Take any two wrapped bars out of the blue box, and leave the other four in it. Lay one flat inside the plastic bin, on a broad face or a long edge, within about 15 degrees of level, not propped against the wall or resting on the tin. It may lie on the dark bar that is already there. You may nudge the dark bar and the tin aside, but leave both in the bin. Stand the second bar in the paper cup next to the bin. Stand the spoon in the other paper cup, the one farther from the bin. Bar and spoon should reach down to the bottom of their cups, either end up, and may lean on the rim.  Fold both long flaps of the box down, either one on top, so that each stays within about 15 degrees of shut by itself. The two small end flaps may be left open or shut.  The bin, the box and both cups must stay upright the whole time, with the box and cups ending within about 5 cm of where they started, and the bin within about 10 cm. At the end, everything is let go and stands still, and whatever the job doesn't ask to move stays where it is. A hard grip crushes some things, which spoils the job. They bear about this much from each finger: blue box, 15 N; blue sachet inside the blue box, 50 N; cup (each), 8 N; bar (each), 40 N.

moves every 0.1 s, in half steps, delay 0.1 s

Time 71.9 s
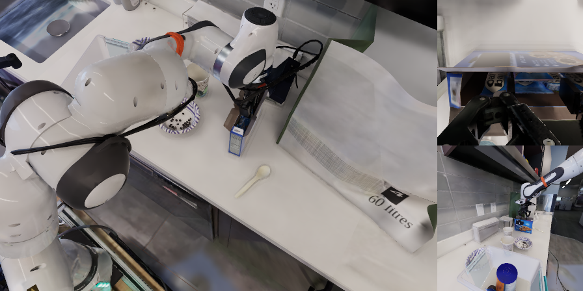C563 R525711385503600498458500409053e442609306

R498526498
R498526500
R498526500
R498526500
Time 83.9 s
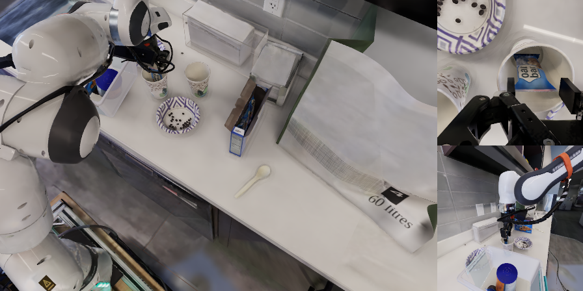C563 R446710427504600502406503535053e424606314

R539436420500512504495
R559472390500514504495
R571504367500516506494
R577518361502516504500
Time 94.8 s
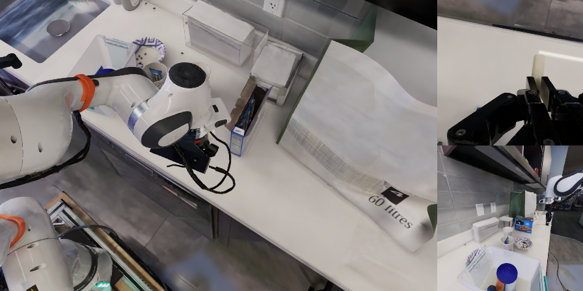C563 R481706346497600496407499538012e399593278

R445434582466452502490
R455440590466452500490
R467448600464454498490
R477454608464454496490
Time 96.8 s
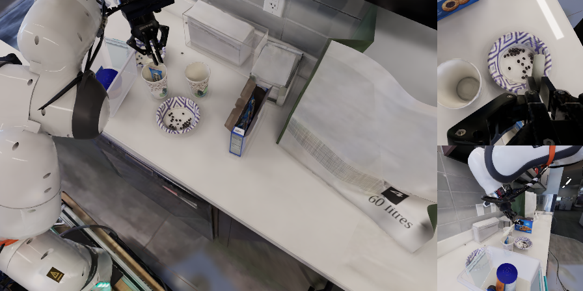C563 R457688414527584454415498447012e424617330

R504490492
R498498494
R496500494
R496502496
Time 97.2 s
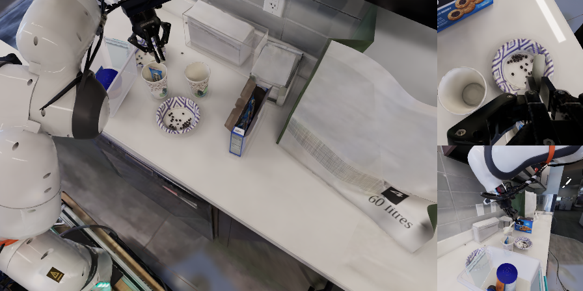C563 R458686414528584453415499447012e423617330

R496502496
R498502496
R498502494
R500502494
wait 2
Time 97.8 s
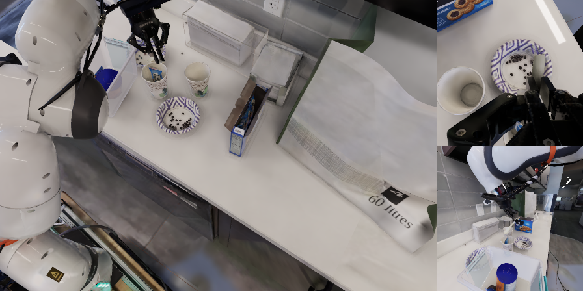C563 R457687413528583453415499447012e423617330

hold
hold
R502502504
R502502504
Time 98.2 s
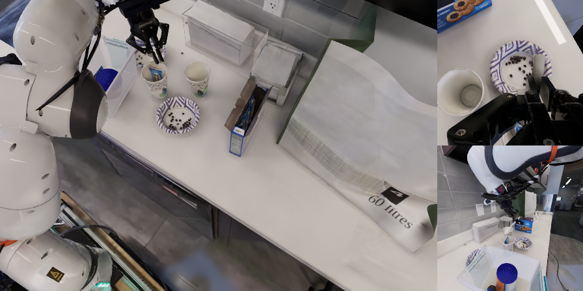C563 R457686413529583452415499447012e423617330

R502502504
R530500512494490492490
R558498518484480484490
R580498525476470480490
R584502533470466478490
R584502537468466478490
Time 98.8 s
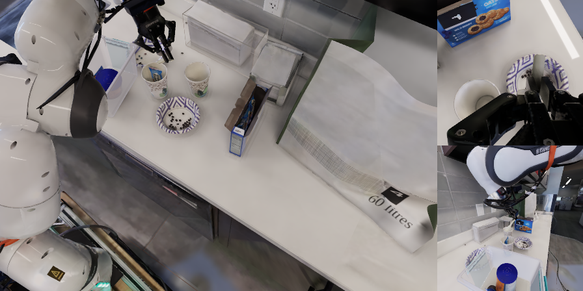C563 R468685414544575451422505438012e423619332

R584500537466466478490
R584498537466468478490
R584494535466468478490
R582506537466468480490
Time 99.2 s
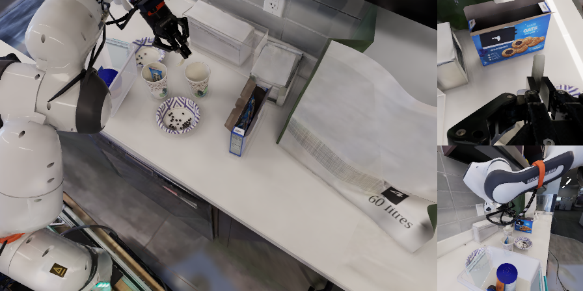C563 R480685417560562450433506426012e422623337

R578520539468468480490
R552554536476476488490
R524580530484486494490
R506570522490492498490
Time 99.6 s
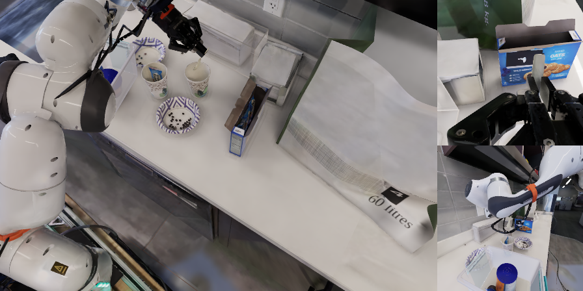C563 R491689421573548452444501417012e422629340

R496574518494496500490
R492576518
R492564516
R492566514
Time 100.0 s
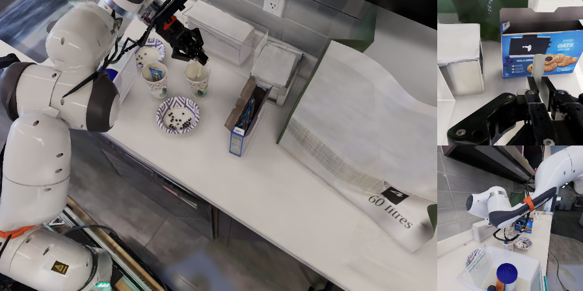C563 R491699422574547452446499416012e423633343

R492562514
R492558512
R492546512
R492540512
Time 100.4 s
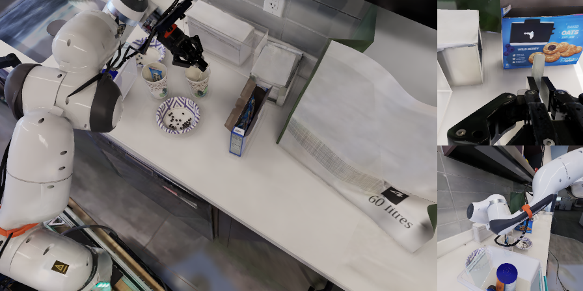C563 R491706423574547452446498416012e423635345

R492536512
R492532512
R492532512
R494532512
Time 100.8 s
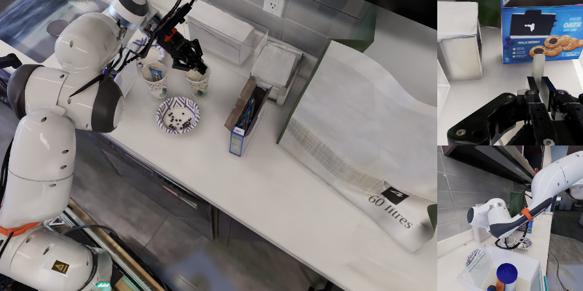C563 R490710423574547452446498416012e423637346

R494532512
R494530512
R494524512
R494518512
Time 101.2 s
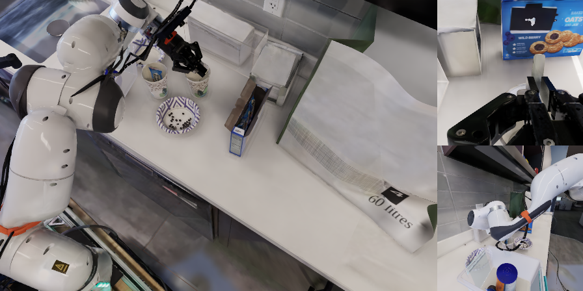C563 R490712423574547452446498416012e423638346

R496514512
R496512512
R496510512502500498515
R498508510502500500515
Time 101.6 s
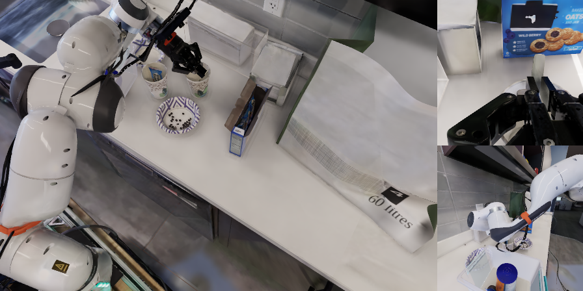C563 R489714424574547452446499416012e423639347

R500506508500500500514
R502502504500500500505
hold
hold
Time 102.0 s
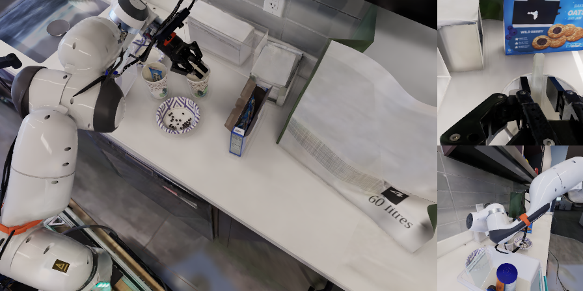C563 R489715425574547452446500416026e423641347

hold
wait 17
R480480508
R462460520
R454438506506500510500
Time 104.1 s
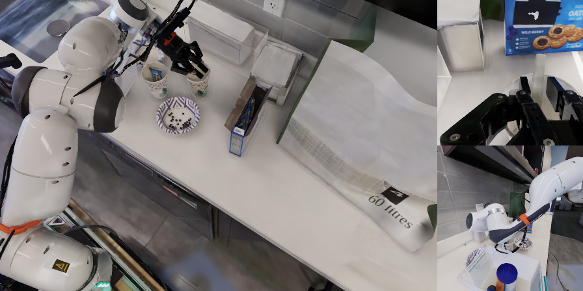C563 R489714425575547452447499415026e422640347

R454422490512498518500
R472420450518498532500
R489428412524498544500
R509440386528496550500
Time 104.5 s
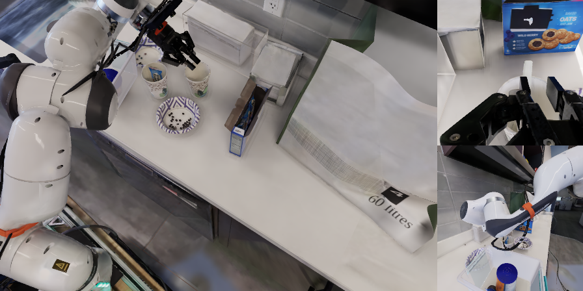C563 R483704425572553456448499415026e421632342

R519446368530494552500
R529460356532492548493
R533472350534490546493
R545490350532488542486
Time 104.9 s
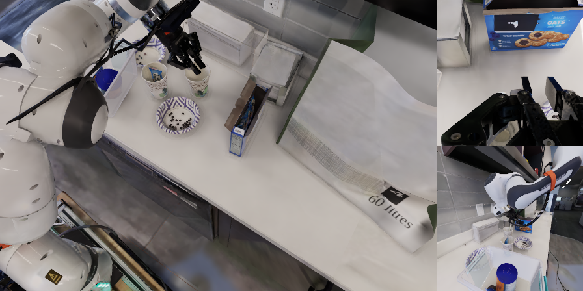C563 R490695408556576468451499413019e424610319

R555502354532488538490
R563508362532490536484
R569510370534490534490
R545506412528494524493
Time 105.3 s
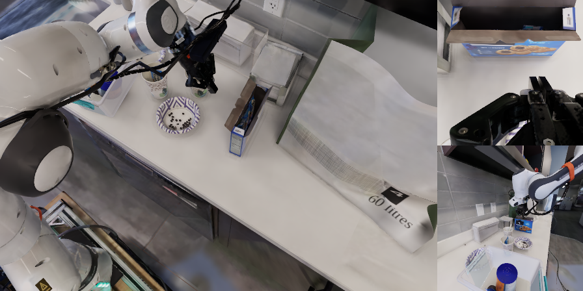C563 R499695390544588479456501410003e421599302

R520500452520496514500
R496496490514498506500
R484496512512498504500
R488496518512500504500
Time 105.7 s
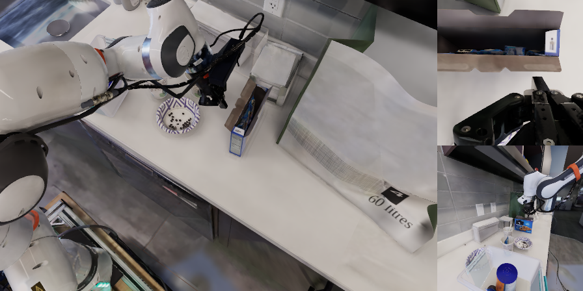C563 R504696379538591485458503409000e417596295

R492496516512502504500
R496494512508502504500
R500496506
R504496502
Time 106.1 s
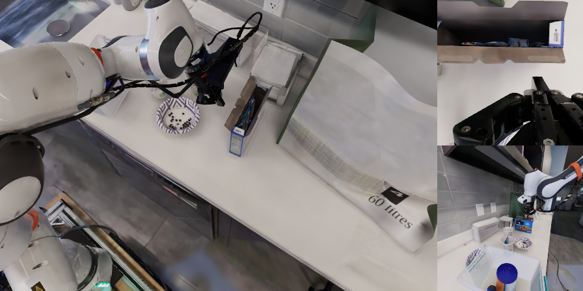C563 R502696381537592489458506410000e416596294

R506498500
R506500498
R506500498
hold
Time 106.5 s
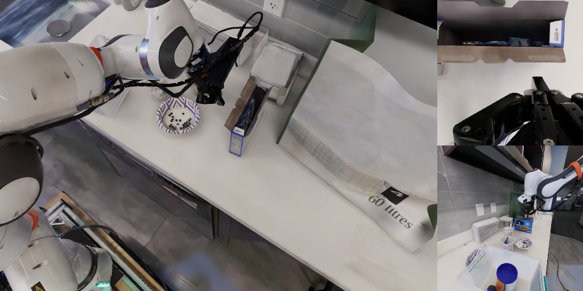C563 R503696381537592489458506410000e416596294

hold
hold
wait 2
R500532504506500514500
R500562504514500526500
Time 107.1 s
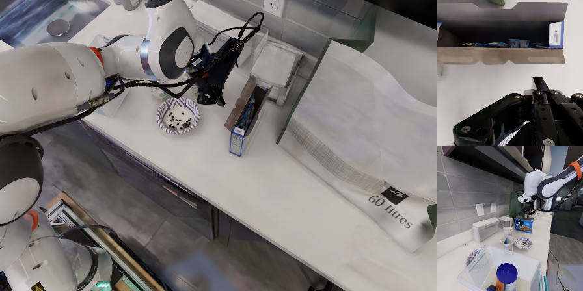C563 R503696381535593490457506410000e417596294

R504566504514500526500
R508584500514500532500
R504594502516498536500
R500580506514498530500
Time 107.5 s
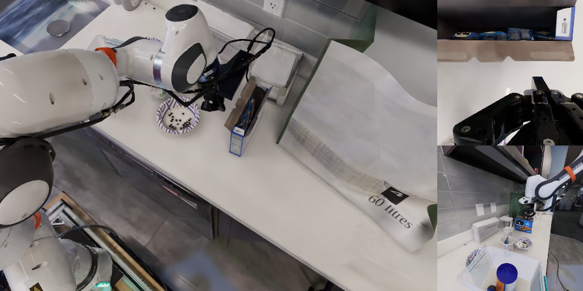C563 R503706381520598498456507410000e421597295

R502556504508498518500
R498530504502498508500
R506504502504498512500
R518486496508498520500
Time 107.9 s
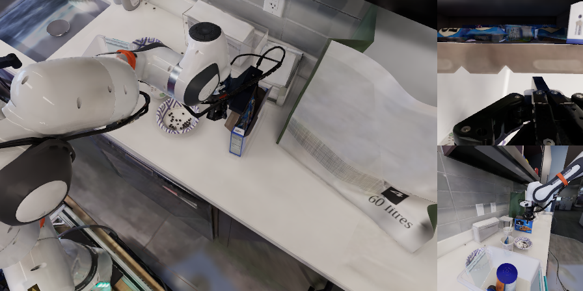C563 R504712381512599502456507411000e425599297

R532468488508498518500
R542456480504498514500
R542454478498498510500
R536456480496498508500
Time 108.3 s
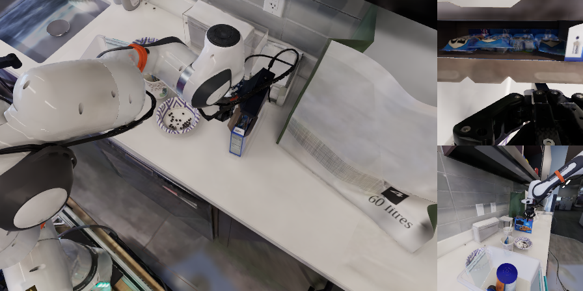C563 R510708379507599508456510411000e426599296

R532478482496498508500
R530498482496498506500
R524522484494498506500
R520538488494498508500
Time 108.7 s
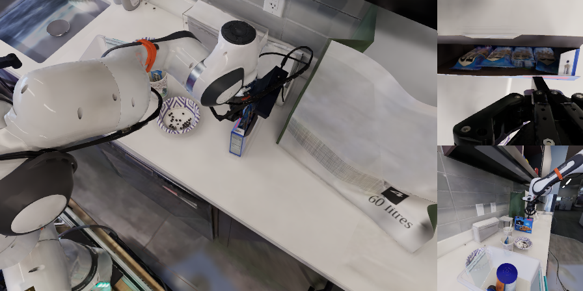C563 R516703375506599508456510411000e427599295

R512534496494498508500
R508526502496498506500
R506468504512500496500
R506414504526500488500
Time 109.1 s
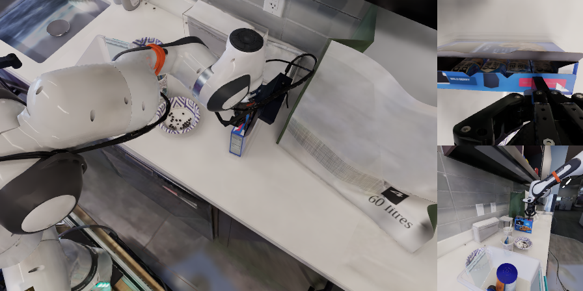C563 R518707374505600508456509411000e429600295

R530416486530500484500
R544440460528500484500
R544478452520500486500
R552508450520500488500
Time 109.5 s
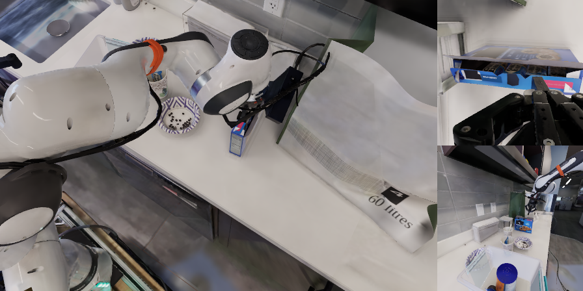C563 R526694372513596524457528414000e425598291

R558520454520498488500
R550518464518498490500
R526542478510498494500
R502566498
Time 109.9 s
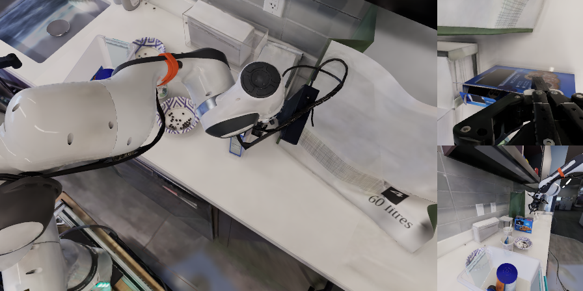C563 R536695365520592534459539418000e426597290

R482590512
R476602518
R478578520
R482550518
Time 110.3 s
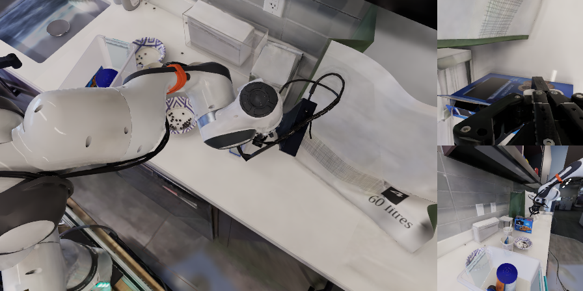C563 R535707364520592534459539418000e428598291

R470508524494498504500
R456478532490498506500
R440466538482498510500
R430458539474500514500
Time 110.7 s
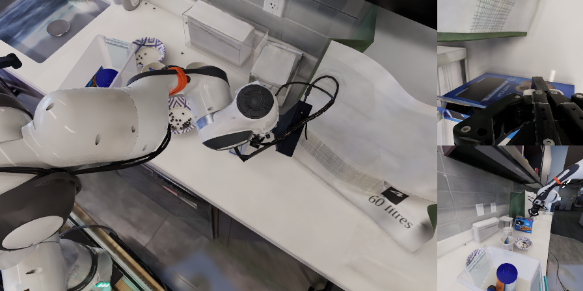C563 R533708366520592533460538417000e429599292

R434472530468502516500
R446490522466504516500
R460506514466504514500
R474514508472504510500
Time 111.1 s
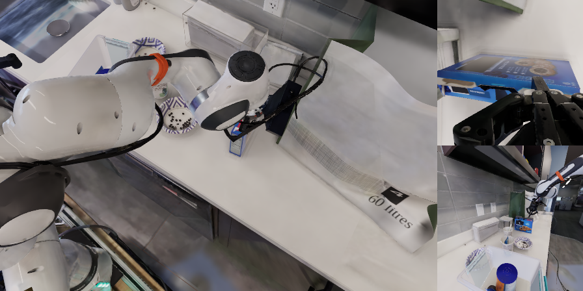C563 R525703371514597522459526413000e426598292

R484520508476504508500
R488524508478504508500
R490526508480504508500
R490526508480504508500
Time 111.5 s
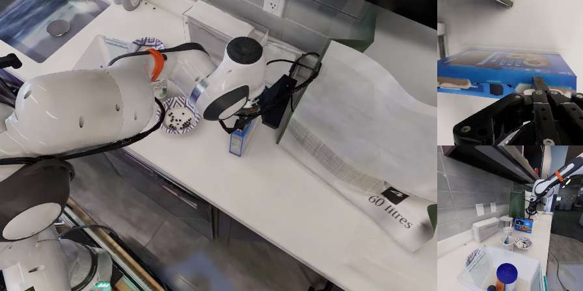C563 R522704372511598514458517411000e427599294

R490526508478504508500
R492520506482504506500
R496514506484504504500
R498510504488504502500
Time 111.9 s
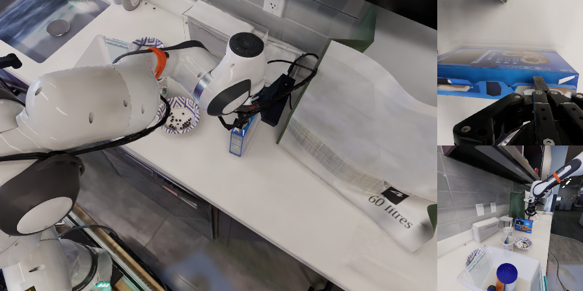C563 R521707373508599509458512410000e429600295

R498506502488504502500
R496506500490504502500
R496506500490504502500
R498506502492502502500
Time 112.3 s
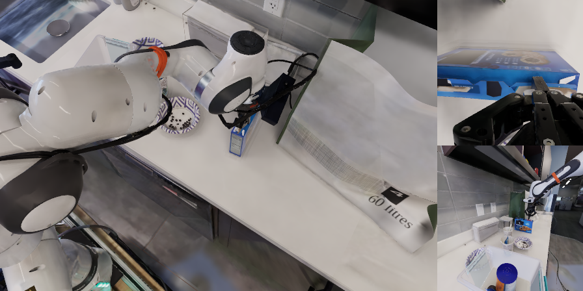C563 R521707373507600507457509410000e430600296

R500506502494502500500
R502504500
hold
hold
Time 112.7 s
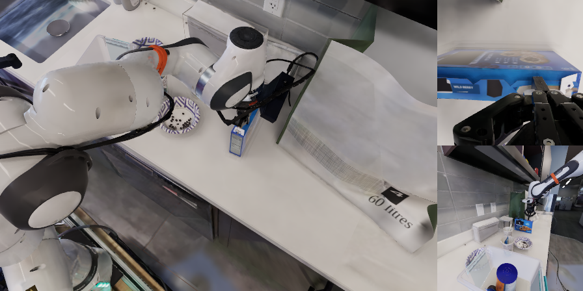C563 R521708373507600504456507410000e431601297

hold
hold
hold
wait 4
R498484504502500500517
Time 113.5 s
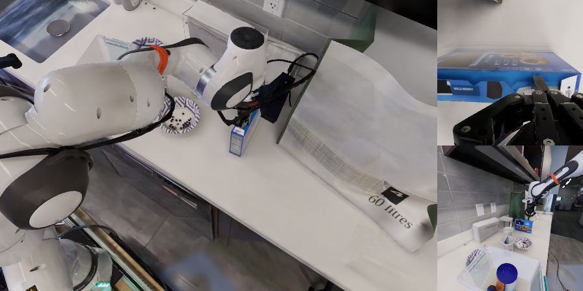C563 R521708373507600504456507410000e431601297

R498468506504500498517
R498454510506500496531
R496446512506500496522
R494442512506500496535
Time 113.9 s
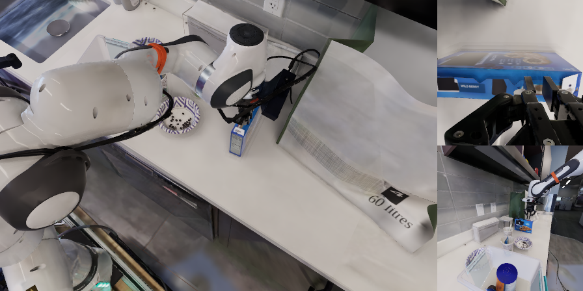C563 R522705374509599505456509410021e430600297

R494444512506500498528
R494446512506500498537
R494448514508502498527
R492450514508502498535
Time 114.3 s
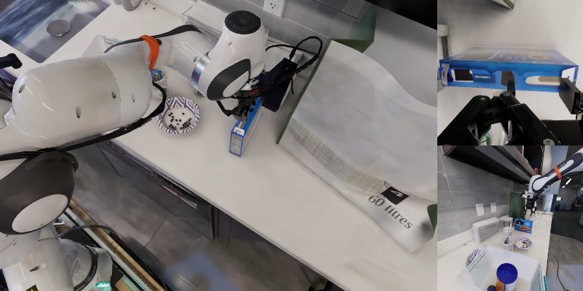C563 R522696375512599507457512410058e427599295

R492450516508502500525
R490464512506502502515
R490478510506502502506
R490492510506502504500
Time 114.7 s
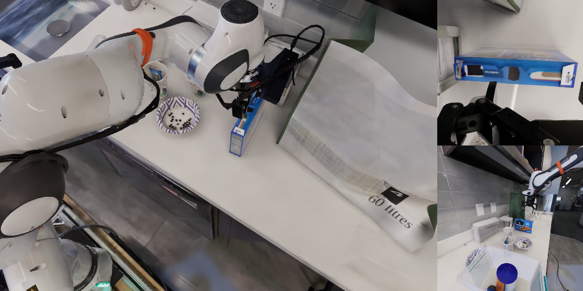C563 R523689376515598509458514410088e425598294

R490500508506502504500
R490500508504502506500
R490500508504502506500
R490500506
